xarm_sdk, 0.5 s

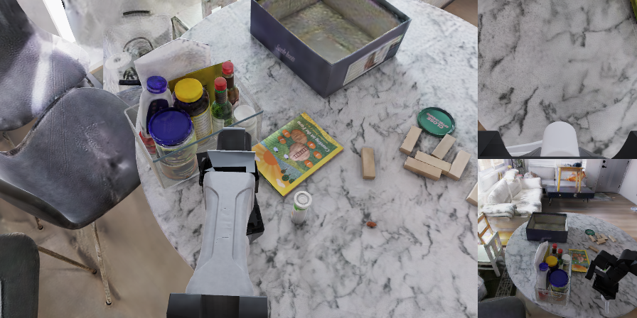R 410 69 43, 12 4 -99, 42 -91 1, 41. Camera 149 4 769, 52 12 -85, 22 -97 0
arm.set_servo_cartesian([410.2, 69.4, 43.4, 179.4, -7.1, 24.7])
arm.set_gripper_position(471)

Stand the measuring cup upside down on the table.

arm.set_servo_cartesian([410.2, 69.6, 43.3, 179.6, -7.2, 24.7])
arm.set_gripper_position(746)
